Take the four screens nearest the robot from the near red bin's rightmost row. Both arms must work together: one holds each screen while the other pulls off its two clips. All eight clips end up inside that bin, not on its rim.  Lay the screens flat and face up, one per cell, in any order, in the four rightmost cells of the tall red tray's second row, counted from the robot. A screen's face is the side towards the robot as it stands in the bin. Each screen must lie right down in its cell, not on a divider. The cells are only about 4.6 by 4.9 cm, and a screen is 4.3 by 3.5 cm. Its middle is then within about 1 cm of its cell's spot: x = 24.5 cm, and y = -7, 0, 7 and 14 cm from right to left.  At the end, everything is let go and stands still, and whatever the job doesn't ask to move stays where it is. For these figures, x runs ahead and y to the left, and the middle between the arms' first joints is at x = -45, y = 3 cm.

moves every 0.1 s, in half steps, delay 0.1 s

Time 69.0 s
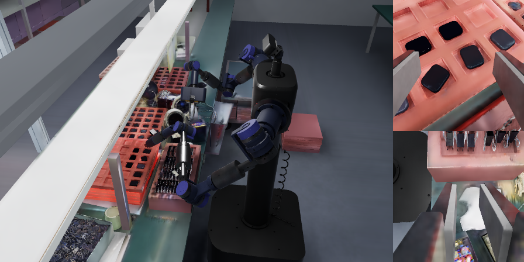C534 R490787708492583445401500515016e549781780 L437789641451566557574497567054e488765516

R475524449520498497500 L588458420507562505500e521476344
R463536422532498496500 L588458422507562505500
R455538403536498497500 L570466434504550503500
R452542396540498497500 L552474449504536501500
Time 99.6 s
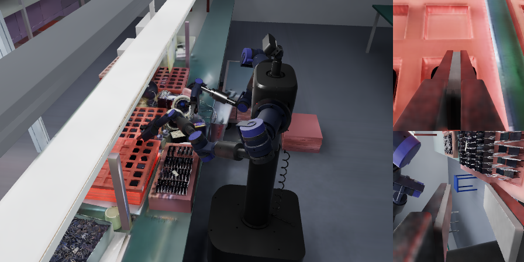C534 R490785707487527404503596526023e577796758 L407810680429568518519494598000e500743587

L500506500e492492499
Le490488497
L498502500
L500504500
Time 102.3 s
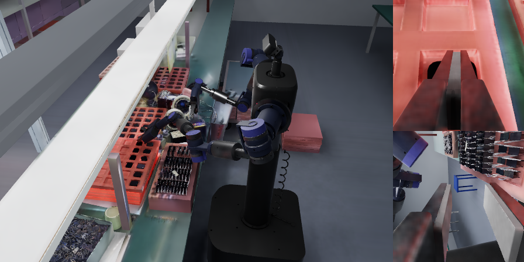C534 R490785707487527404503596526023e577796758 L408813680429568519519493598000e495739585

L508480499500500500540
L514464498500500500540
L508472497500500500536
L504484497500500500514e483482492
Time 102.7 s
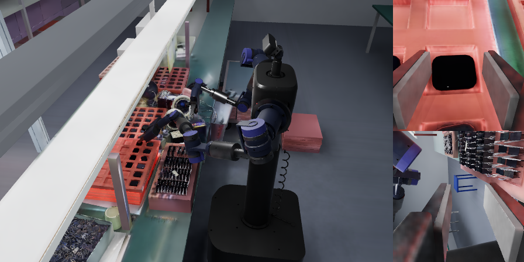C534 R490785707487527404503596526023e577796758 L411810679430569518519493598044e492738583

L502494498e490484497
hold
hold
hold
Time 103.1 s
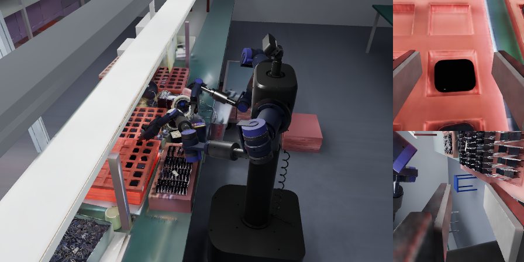C534 R490785707487527404503596526023e577796758 L411808679429568518519493598052e489736581

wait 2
L508486497
L513472494
L526462468498498498500
L539456444496496497500
L546456421494496497500
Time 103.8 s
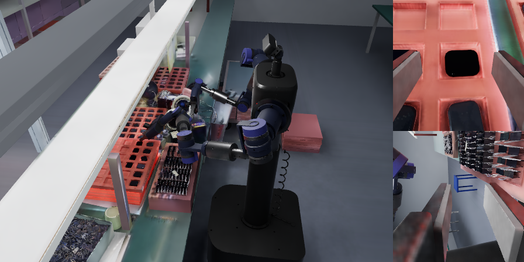C534 R490785707487527404503596526023e577796758 L417801672431570516518495598052e483734573

L554456404493496495500
L547462411493496495500
L540468426496496497500
L524480456
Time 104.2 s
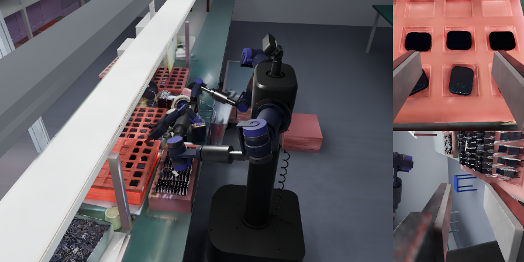C534 R490785707487527404503596526023e577796758 L427793656432573511515499599052e475732561

L508492481498498498500e498510486
L503498492e504510497
hold
hold
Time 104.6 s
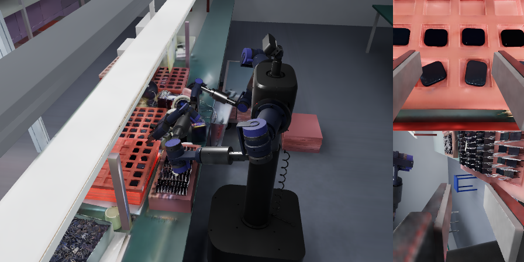C534 R490785707487527404503596526023e577796758 L428791651433573510513499599052e474733557

hold
hold
hold
hold
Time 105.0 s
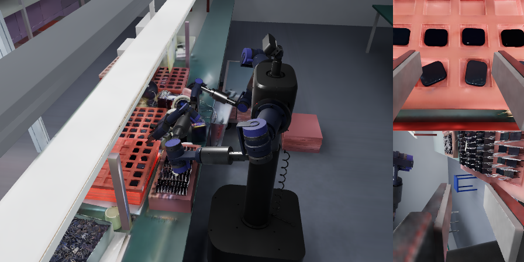C534 R490785707487527404503596526023e577796758 L428791651433573510513499599052e474733557

hold
hold
hold
hold
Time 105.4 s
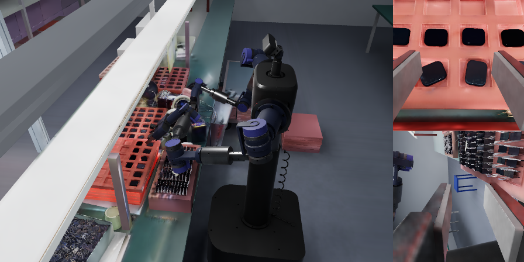C534 R490785707487527404503596526023e577796758 L428791651433573510513499599052e474733557

hold
hold
hold
hold
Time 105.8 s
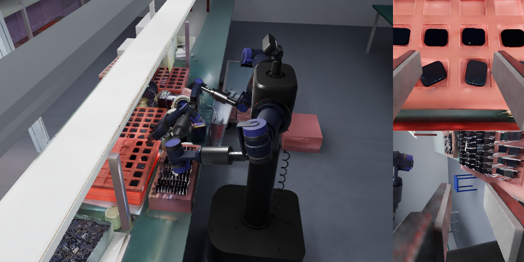C534 R490785707487527404503596526023e577796758 L428791651433573510513499599052e474733557

done
